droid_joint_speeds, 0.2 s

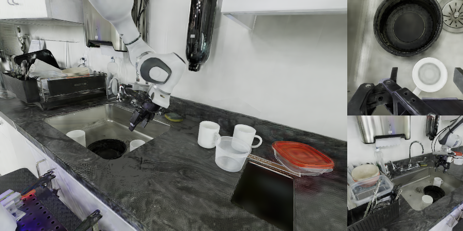R joints -7 21 1 -120 27 122 61, 512 24 23, -22 41 -89, 98 10 -20, 76. Camera 16 -456 360, 80 48 -37, 54 -84 8

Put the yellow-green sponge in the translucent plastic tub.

[-0.17, 0.13, -0.02, 0.17, 0.31, 0.01, -0.04, 0.07]
